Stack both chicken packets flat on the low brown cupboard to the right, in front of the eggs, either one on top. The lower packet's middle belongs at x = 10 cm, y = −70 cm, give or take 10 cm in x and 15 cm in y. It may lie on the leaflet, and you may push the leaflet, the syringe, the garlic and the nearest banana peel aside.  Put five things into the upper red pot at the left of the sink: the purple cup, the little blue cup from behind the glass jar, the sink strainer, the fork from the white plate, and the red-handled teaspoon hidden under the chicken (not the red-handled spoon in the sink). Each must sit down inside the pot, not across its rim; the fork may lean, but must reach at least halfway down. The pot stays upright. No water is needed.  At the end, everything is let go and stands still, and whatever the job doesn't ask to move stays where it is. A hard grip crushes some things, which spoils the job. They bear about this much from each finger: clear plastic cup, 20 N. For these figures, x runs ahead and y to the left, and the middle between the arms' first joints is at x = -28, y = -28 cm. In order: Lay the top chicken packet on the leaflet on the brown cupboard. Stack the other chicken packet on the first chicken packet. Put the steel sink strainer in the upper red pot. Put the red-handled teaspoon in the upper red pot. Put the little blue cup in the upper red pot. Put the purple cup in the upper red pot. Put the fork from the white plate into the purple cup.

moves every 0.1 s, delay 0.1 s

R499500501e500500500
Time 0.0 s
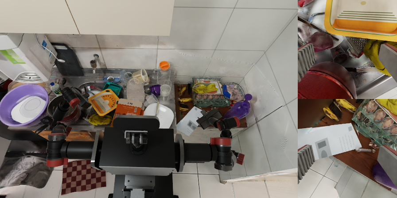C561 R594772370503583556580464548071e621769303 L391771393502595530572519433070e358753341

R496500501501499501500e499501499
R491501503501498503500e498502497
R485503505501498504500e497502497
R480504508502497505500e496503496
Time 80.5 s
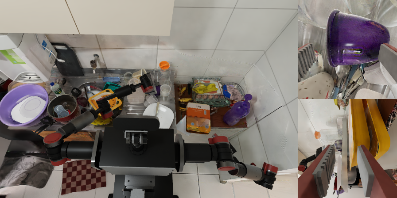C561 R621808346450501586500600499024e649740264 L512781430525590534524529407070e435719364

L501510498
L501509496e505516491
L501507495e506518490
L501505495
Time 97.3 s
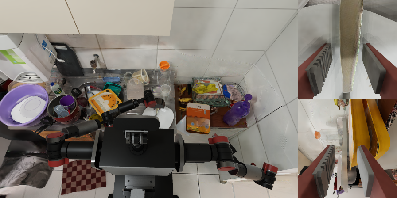C561 R621808346450501586500600499024e649740264 L517798394524596512596478481032e438739352

L500500500500500500486
L500500500500500500486
L500500500500500500488
L500500500500500500489
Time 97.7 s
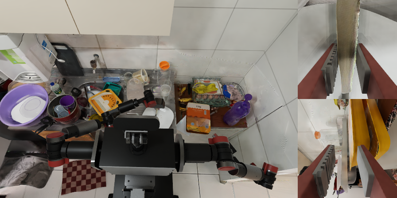C561 R621808346450501586500600499024e649740264 L517798394524596512596478481017e438739352

L500500500500500500490
L500500500500500500493
hold
L500495499
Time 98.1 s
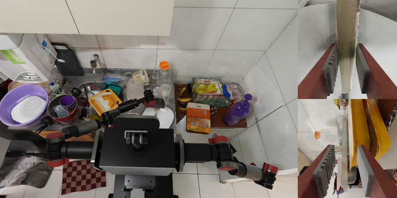C561 R621808346450501586500600499024e649740264 L517798394524596512596478481017e438739352

L501491498
L501489498
L501489497e506501495
L501489497e507502494
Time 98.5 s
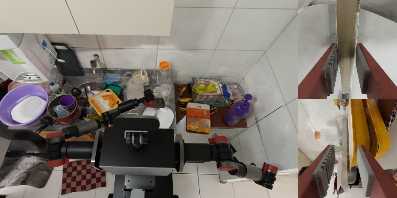C561 R621808346450501586500600499024e649740264 L517795393524596512596478481017e439739352

L501489497
L500490498
L501490498
L501494499
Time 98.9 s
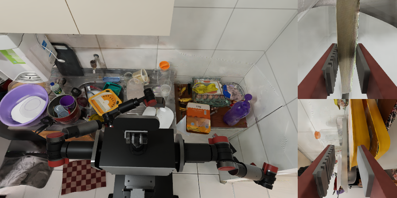C561 R621808346450501586500600499024e649740264 L517791392524596512596479481017e440739351

L500498499
hold
hold
hold
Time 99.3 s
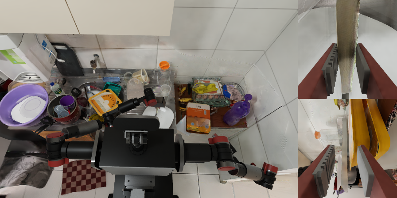C561 R621808346450501586500600499024e649740264 L517790392524596512596478481017e440739351

hold
L499499500e499499501
L496497500499501499490e495500504
L492494499497503498490e490501507
L487490498497506497490e484500511
L483485497497507497490e478500514
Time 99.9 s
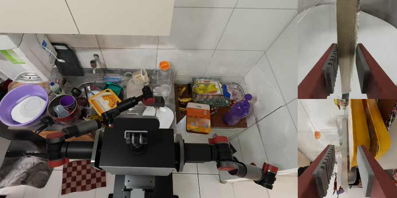C561 R621808346450501586500600499024e649740264 L516787391527596508595475479017e437739353

L479481496496509496490e473498516
L474476494496512495490e468497518
L469472490497514495490e463496518
L464468486498516495490e460493519
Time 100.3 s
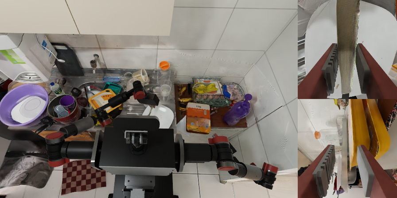C561 R621808346450501586500600499024e649740264 L507779388534594498588468466017e425738360

L459465482499518496490e456490518
L453463478500520496490e454486517
L448462472501522497490e451484515
L443464467502523499490e451481512
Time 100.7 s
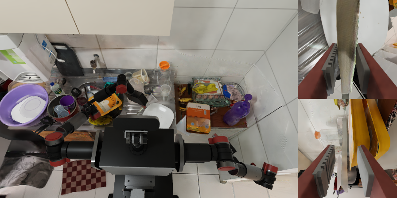C561 R621808346450501586500600499024e649740264 L489763380538592486573462443017e407734367

L438467464504525500490e450479509
L434471461505526501490e450477505
L432476459505526503490e452476502
L430480459505525505490e455475499
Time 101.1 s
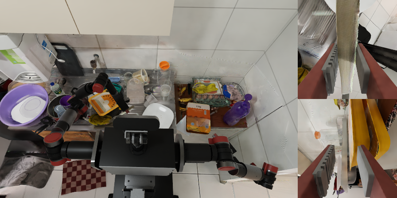C561 R621808346450501586500600499024e649740264 L463750364531593478546465418017e387725371

L430485461506524507490e458475496
L433489464506523508490e462476494
L436492467505521508490e465478492
L442495471504518508490e469481491
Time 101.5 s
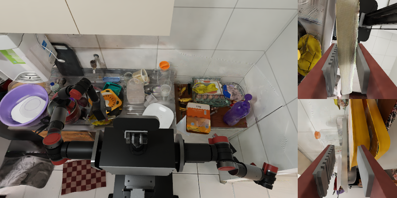C561 R621808346450501586500600499024e649740264 L434744348514597478517476404017e370715370

L450496476503515508490e475483491
L459497481503512507490e480486492
L469499486502509506490e485490494
L482500492501505503490e491494496
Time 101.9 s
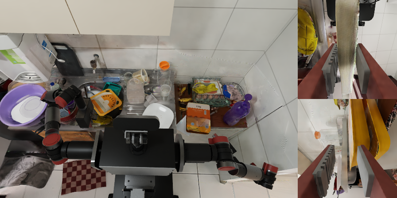C561 R621808346450501586500600499024e649740264 L414742339500598481499481402017e360709367

L493500498e496498498
L498500500
hold
hold
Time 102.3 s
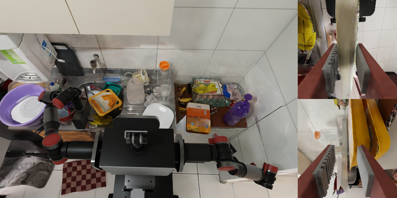C561 R621808346450501586500600499024e649740264 L411742338497598482496482402017e358709366

hold
L501500499499499499490e498501499
L505500499494496496490e491508493
L508500501488493490490e481518485
L510499504484489485490e471526475
L509498511483485482490e465527466
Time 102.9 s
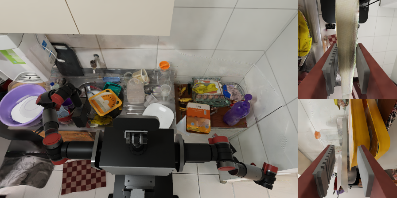C561 R621808346450501586500600499024e649740264 L414742339509595471500471404017e352713361

L504497520484482479490e462526457
L494497531486479477490e460522449
L482498541490476478490e461514445
L469500547496474481490e465505444
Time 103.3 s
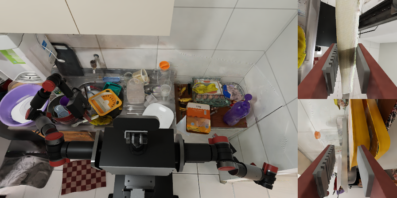C561 R621808346450501586500600499024e649740264 L413741350547579460511449415017e337722344

L457500549501475485490e469496446
L447500548505476489490e474488451
L443498543509479493490e479483458
L445495537510482497490e484480466
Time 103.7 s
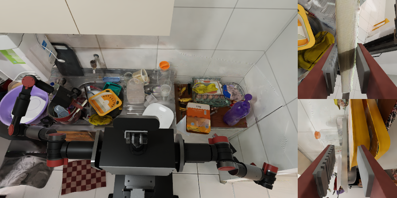C561 R621808346450501586500600499024e649740264 L395740370573567484529449419017e324720323

L452494529509486500490e489480475
L463494521508491501490e493483484
L478496512505495501490e496490491
L492498504e499496496
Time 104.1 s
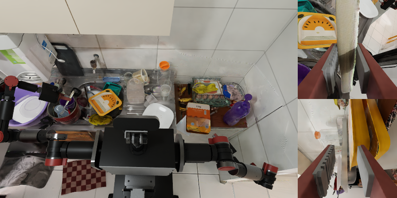C561 R621808346450501586500600499024e649740264 L377737382575566505542459419017e319714313

hold
hold
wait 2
L499505500
L499510500
